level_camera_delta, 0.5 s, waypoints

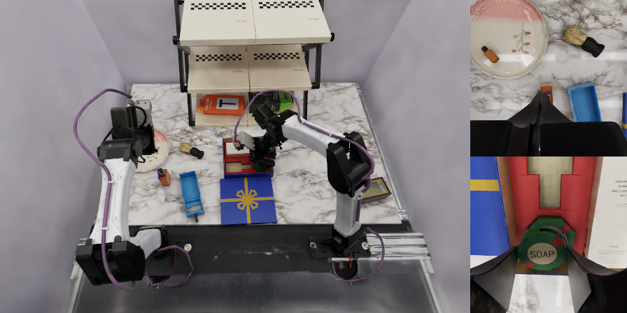R 100 871 489, -40 92 -8, -7 5 100, 52. L -277 714 464, -2 71 70, 100 -1 4, 0. Camera 929, 0 86 51, 100 0 0

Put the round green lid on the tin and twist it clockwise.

R515492509502498507485 L500500500
